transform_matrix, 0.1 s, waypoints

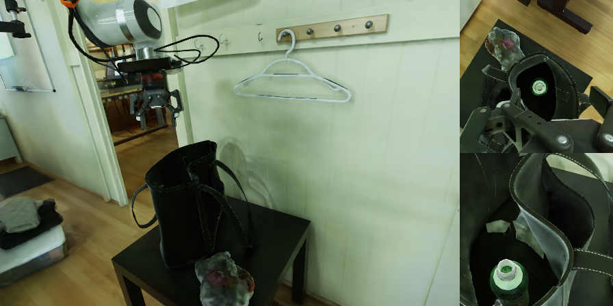R 529 164 1, -26 -20 -94, -55 84 -3, 88. Camera 80 -410 191, 75 55 -38, 56 -82 -8
matrix: -0.795 -0.547 -0.263 0.529 -0.509 0.837 -0.203 0.164 0.331 -0.027 -0.943 0.001; gripper: 0.088

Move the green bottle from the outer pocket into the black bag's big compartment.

matrix: -0.796 -0.548 -0.257 0.528 -0.509 0.836 -0.205 0.164 0.327 -0.033 -0.944 0.003
